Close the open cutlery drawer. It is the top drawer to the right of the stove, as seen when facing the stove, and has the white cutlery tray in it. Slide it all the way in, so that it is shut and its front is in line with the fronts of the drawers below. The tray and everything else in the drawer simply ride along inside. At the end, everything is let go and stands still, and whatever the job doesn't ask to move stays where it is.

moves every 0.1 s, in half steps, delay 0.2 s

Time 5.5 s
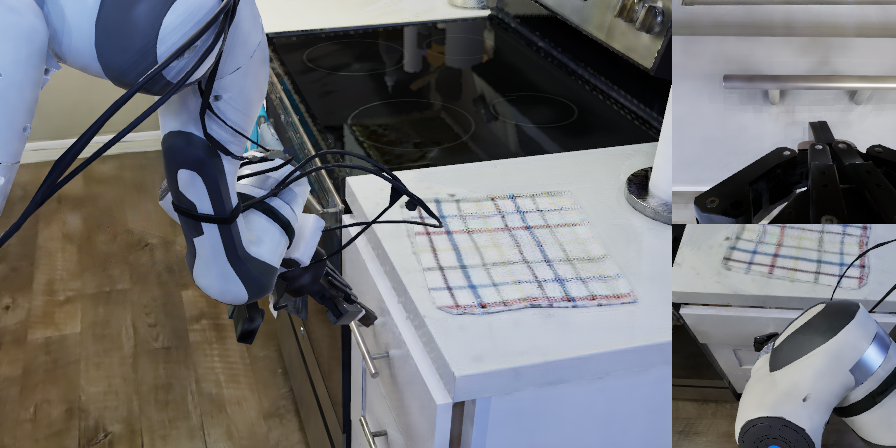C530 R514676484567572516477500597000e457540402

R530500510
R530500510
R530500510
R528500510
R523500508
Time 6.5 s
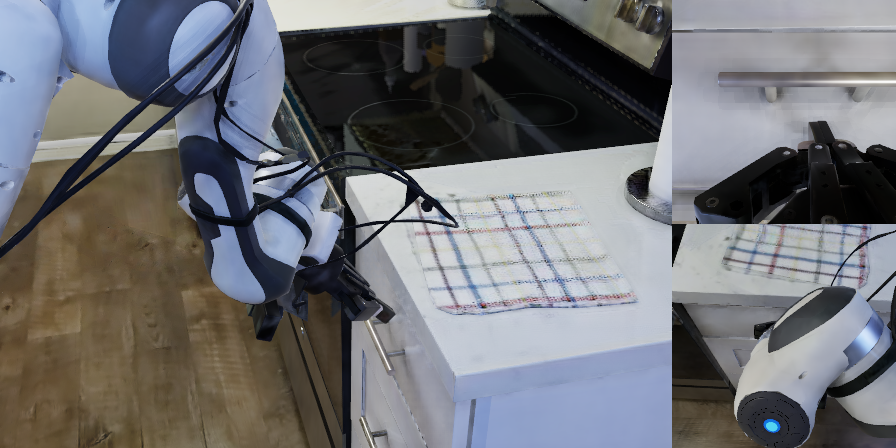C530 R520676486569571516478500597000e459542403

hold
hold
hold
hold
hold
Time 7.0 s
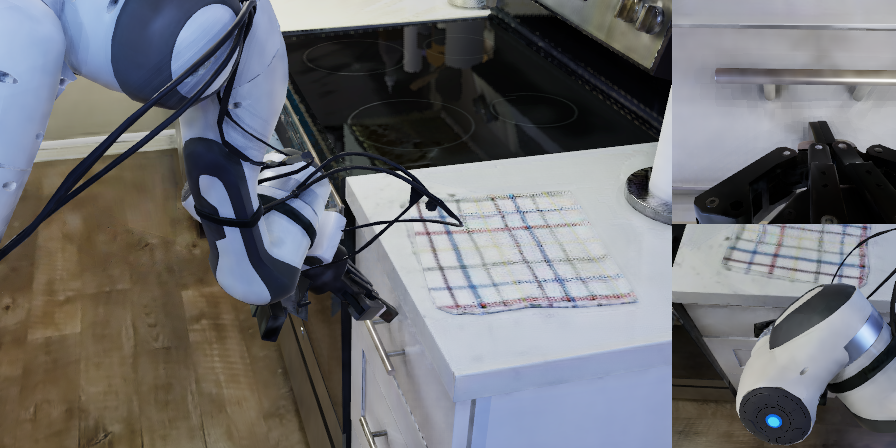C530 R521676486569571517476501597000e460542403

R475482493500500500540
R450466487500500500540
R415440477500500500540
R385416465500502500540
R383410457501504498540
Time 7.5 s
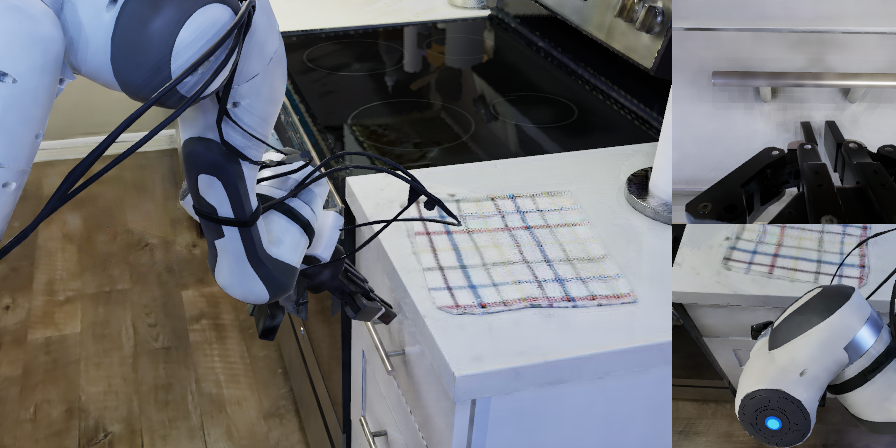C530 R519676487568571518475500597017e458541402

R394410449499506496540
R429434448497506495540
R461456452497508495538
R482474458497508495529
R491484464497508495520
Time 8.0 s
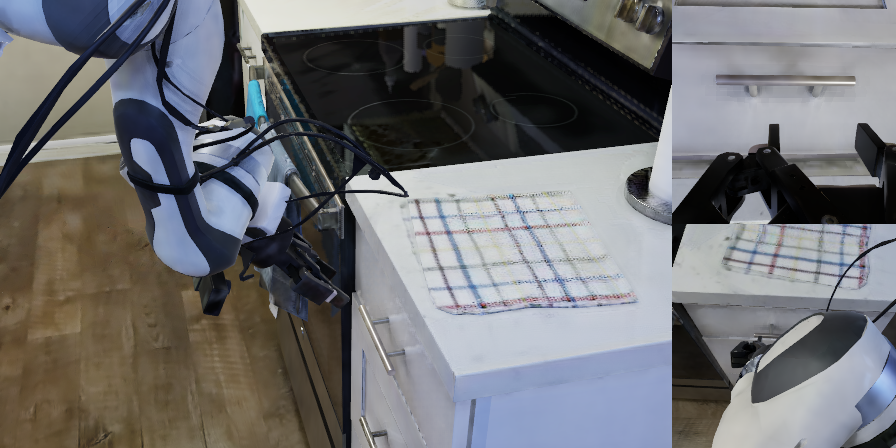C530 R502665486566572520473498596063e449532398

R492488469497508497510
R493486471497508497500
R493486480499506496500
R493486488
R493490494
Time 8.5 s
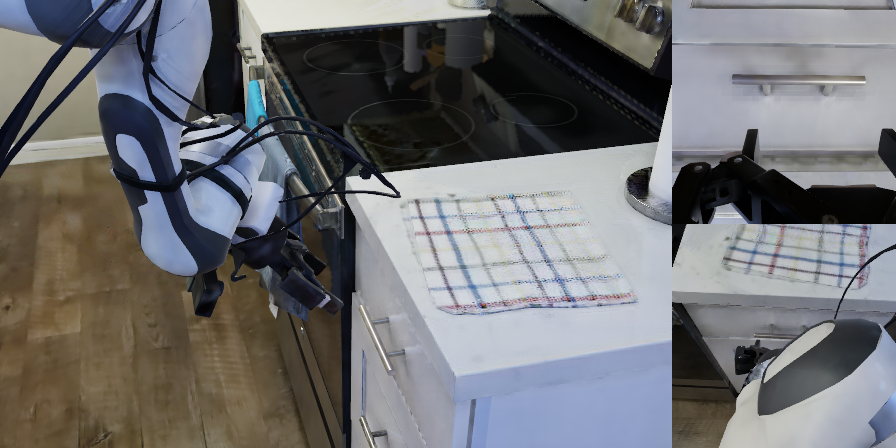C530 R501664483567572518475500597088e447530396

R494496498
hold
R499502504
R501504504
R501504504
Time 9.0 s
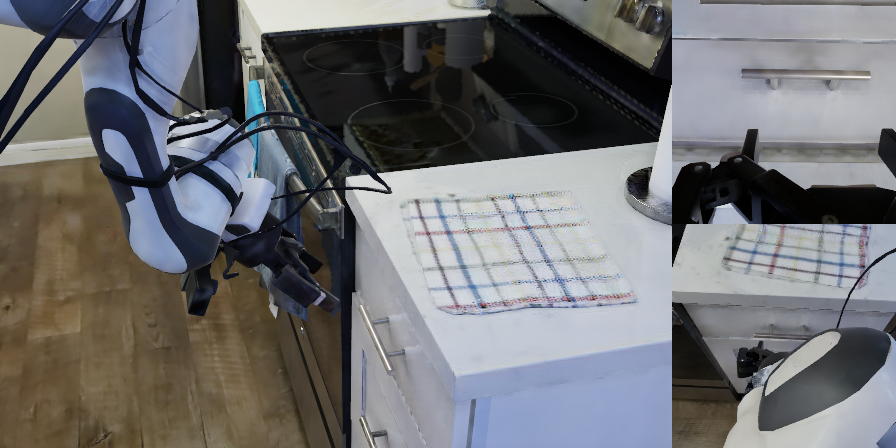C530 R500662481569570517476501597088e445528395

R501504504
R501504504
R501504504
R501504504
R501504504
R501504504
R503504503
R503504503
R503504503
R503502503
R503502505
